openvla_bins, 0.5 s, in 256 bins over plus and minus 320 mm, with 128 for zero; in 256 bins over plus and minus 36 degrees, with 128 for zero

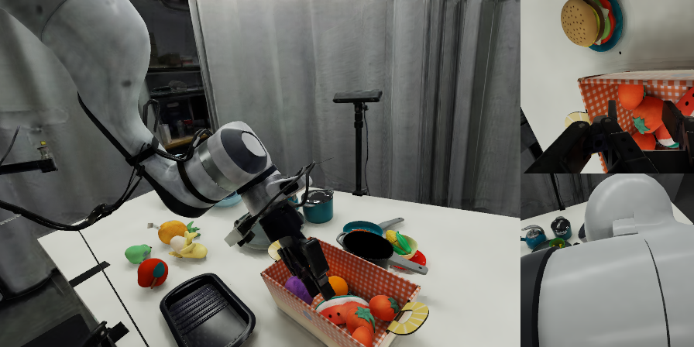R 107 209 455, 48 86 -18, -26 34 90, 48. Camera 486, -15 -94 -32

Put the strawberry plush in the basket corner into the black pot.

128 128 128 128 129 128 140
